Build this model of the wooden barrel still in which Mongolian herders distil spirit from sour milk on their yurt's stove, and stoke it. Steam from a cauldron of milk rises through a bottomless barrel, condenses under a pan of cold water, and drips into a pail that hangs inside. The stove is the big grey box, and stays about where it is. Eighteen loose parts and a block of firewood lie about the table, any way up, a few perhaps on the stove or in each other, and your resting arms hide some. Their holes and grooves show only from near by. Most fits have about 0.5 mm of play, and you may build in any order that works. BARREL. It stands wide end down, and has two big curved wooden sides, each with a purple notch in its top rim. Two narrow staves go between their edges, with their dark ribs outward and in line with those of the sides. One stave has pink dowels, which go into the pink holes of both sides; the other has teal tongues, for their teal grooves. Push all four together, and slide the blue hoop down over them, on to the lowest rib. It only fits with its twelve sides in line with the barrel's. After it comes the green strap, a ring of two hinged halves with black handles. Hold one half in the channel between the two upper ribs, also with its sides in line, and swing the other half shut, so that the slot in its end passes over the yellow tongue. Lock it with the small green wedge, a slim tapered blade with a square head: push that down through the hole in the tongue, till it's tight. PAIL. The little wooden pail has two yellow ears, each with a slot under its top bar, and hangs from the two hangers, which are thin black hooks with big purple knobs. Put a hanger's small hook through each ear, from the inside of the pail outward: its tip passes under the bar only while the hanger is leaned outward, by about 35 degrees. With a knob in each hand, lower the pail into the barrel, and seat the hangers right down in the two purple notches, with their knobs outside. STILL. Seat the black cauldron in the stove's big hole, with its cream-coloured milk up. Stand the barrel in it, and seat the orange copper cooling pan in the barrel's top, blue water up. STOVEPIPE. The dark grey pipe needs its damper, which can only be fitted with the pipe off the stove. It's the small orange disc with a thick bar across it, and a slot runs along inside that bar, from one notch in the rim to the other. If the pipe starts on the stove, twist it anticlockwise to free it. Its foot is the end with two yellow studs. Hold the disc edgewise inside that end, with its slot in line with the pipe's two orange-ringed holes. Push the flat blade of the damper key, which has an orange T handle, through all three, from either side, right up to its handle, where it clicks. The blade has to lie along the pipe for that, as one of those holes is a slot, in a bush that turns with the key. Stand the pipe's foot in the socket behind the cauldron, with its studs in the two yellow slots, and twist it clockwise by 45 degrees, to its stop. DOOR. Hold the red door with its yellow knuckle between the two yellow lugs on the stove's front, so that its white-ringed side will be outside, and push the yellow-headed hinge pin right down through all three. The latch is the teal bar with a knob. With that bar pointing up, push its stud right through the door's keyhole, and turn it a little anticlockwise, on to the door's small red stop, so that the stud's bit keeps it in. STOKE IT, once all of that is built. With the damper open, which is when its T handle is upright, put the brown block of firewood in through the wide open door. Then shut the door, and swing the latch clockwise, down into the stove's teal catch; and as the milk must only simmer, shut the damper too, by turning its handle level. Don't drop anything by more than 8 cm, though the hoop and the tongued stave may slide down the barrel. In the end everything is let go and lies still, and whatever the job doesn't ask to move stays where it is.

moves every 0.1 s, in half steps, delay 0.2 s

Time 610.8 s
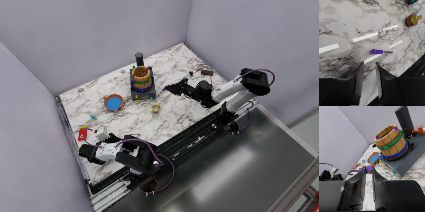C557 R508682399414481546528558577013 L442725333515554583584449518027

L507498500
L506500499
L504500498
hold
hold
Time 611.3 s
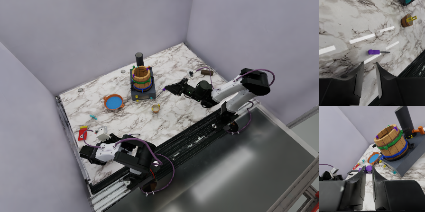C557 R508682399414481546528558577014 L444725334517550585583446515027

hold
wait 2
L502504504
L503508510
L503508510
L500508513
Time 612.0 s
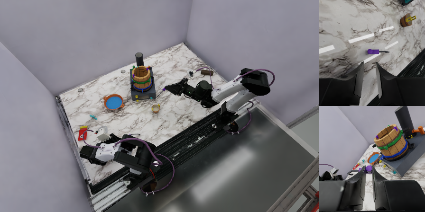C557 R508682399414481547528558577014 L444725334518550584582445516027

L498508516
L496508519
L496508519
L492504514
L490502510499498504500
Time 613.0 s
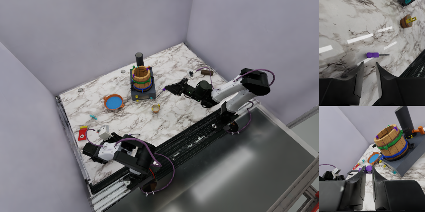C557 R508682399414481547528558577014 L446727336519550585581443515027

L494502501
L496502499
hold
hold
hold
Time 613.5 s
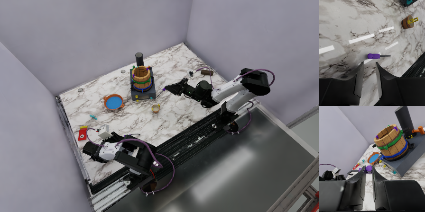C557 R508682399414481547528558577014 L445727337517551584582445516027

L503502502
L502504507
L503506510
L502504511
L499504512
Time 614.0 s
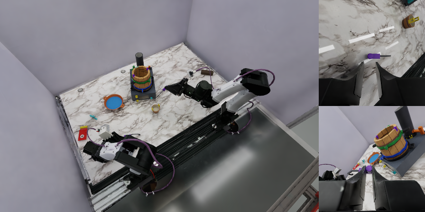C557 R508682399414481547528558577014 L446728337518551584582445516027

L498504513
L496506512
L496506512
L496506512
L496506512
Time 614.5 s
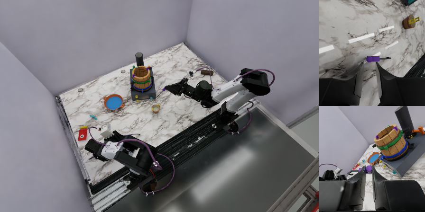C557 R508682399414481547528558577014 L446729339518551584582445516027

L498506513
L498508513
L498508513
L496508512
L494508508
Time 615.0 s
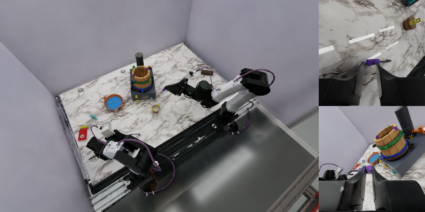C557 R508682399414481547528558577014 L447730341518551584582445516027

L496508505
L496506502
L497506500
L499504502
L499504502
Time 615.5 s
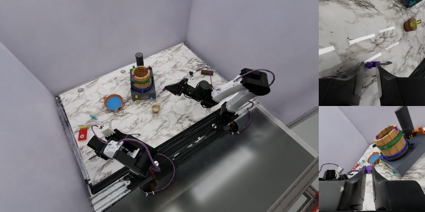C557 R508682399414481547528558577014 L447730343517551584582446516027

L499504502
hold
L500502500500500500478
L500500500502500501478
L500500500502500501486
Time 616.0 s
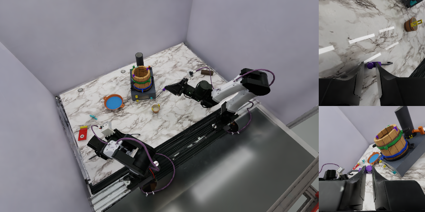C557 R508682399414481547528558577014 L446731343517551584582445517024

L500500500500500500493
L500500500500500500493
L501500498500500500493
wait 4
R519524512498510496490 L502472501
R536546522497520490490 L503444502
R541550525497522488490 L504436505
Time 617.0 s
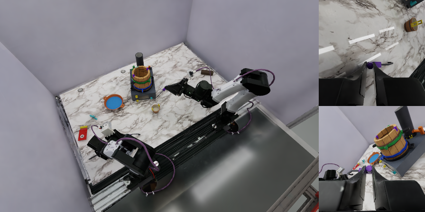C557 R508682399414481547529558576014 L446731343517551584582445517013

R537546527494526488490 L504418518494500501490
R531540525494526491490 L508414526488500496490
R529550524490528490490 L515406531484498495490
R522540514492520491490 L509428522486494495490
R513542510488518493490 L511430518486490495490
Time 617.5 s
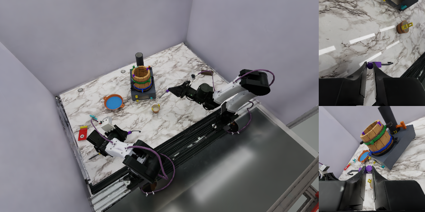C557 R515692403419490558542558570014 L448720345518553583584447515013

R510540507485518496490 L513430520485488494490
R506558505479520495490 L516412529485488496490
R505544504484516495490 L505424526491490498490
R500540503481516498490 L507424525494486498490
R494540501479518502490 L511428526492482497490
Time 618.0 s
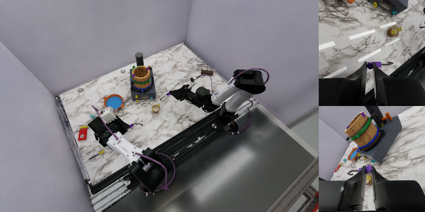C557 R516702405425500566554558561014 L452707350518558579583448519013

R488556496474518498490 L515410536494482498490
R487540498480514500490 L509420532499486502490
R480532497479518505490 L511436543503478500490
R474536495477520508490 L521458553504472495490
R468548489475520504490 L530458564508470496490
